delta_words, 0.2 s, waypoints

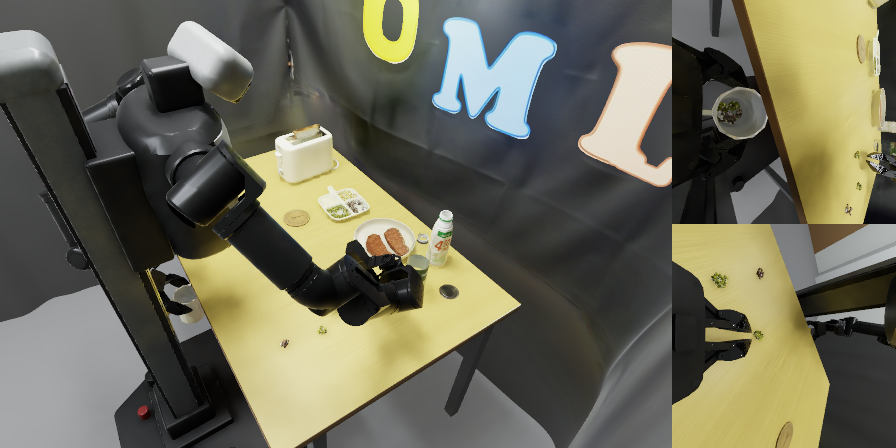R -53 929 779, -82 54 17, 19 -1 98, 11. L -463 1047 848, 69 71 15, 21 -1 -98, 80. Camera 962, 0 65 76, 100 0 0

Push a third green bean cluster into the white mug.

R left 7 down 9 tipaway 0 close 1 L right 0 close 41
